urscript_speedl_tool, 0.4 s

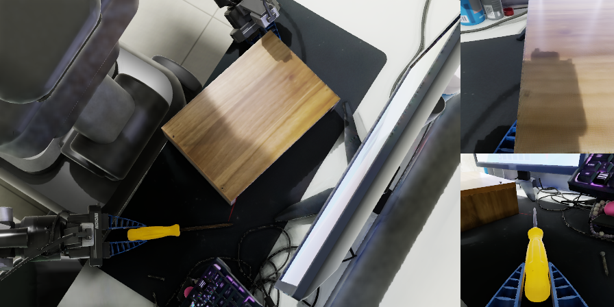R -186 1192 61, 96 25 7, 8 0 -100, 26. L 104 1193 453, 61 45 -65, -73 1 -68, 13. Camera 1209, 0 98 19, 100 0 0

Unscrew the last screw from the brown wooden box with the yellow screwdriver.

speedl(in_tool([-0.006, -0.001, 0.001, 0.00, 0.00, 0.00]), a=5) # right
rq_move(255) # right
speedl(in_tool([0.000, 0.000, 0.000, 0.00, 0.00, 0.00]), a=5) # left
rq_move(255) # left
